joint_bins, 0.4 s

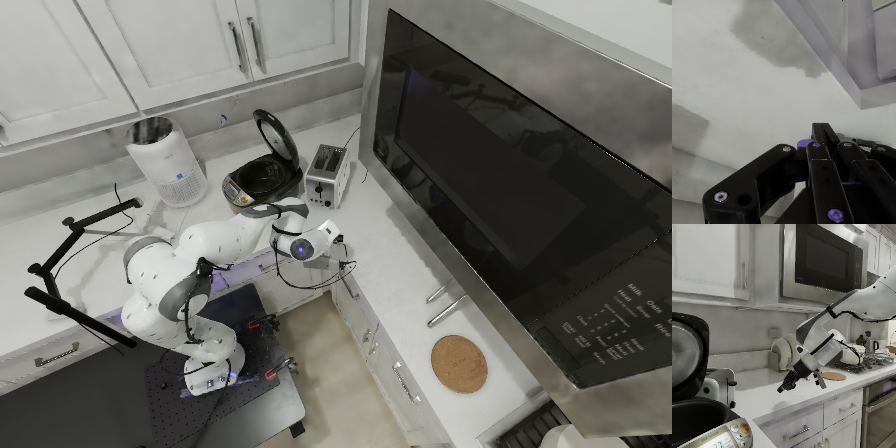R joints 46 -4 -25 -140 76 168 -106, 559 182 97, 52 44 -73, -76 63 -16, 0. Camera 245 -450 1136, 27 52 -81, 88 -47 -1

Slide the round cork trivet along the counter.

112 120 124 124 95 123 138 0
